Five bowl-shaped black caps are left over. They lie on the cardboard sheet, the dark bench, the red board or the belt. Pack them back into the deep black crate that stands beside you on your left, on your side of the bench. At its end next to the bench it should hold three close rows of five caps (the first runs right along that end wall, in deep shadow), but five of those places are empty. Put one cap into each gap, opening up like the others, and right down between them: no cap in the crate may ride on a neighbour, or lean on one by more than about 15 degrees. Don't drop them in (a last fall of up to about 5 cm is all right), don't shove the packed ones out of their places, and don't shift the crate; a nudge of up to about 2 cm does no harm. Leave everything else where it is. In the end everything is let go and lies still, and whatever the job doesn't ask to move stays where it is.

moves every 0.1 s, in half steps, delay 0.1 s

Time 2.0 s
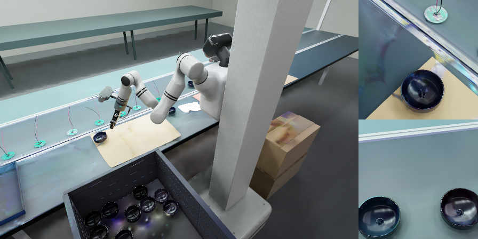C537 R558684620472576558590500543026e611645536 L404678465457590505511500599026e474638441

Re542484528 L488512480498480493500
R506500502 L494506492500490494500
R501502498 L494504492500492497500e484484481
Re533484523 L494506492500488497500e484482476
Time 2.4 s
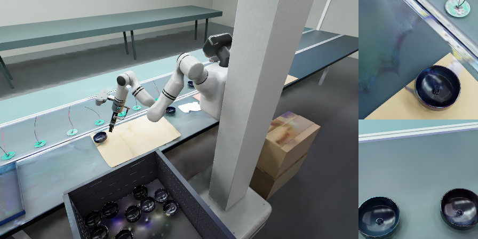C537 R558684620472576559590499543026e615644539 L402680462461592500500500600026e471635440

Re538480527 L495506485498490496500
R505498504 L495504488500492494500
R500502500 L494506492501490496500
L495506493501490496500
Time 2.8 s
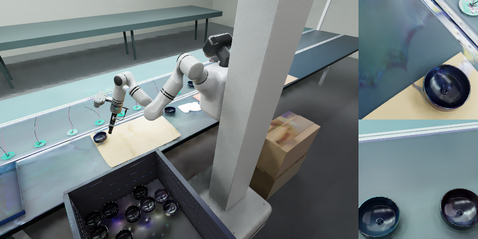C537 R558684620472576559590499544026e618642541 L401681460465593497493501600026e468633438

Re524484518 L494504495500492497500e488486487
Re523486517 L494498498e492488485
R503498503 L498498496
hold
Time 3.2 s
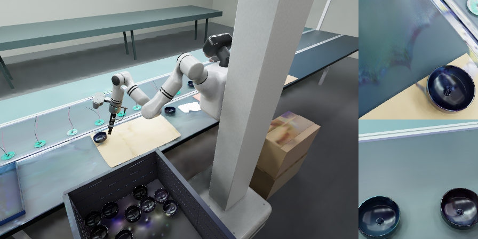C537 R558684620472576559590499544026e620641543 L401682459466594496489501599026e467631437

hold
hold
hold
hold
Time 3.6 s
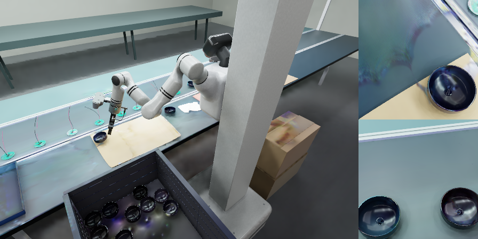C537 R558684620472576558590500543026e620641543 L401682459466594496489501599026e466631437

hold
hold
R486500525503500503500 L482502490500500494500
R473502553507500504500 L463502482501500490500
R476500553507500504500 L458494485502500494500
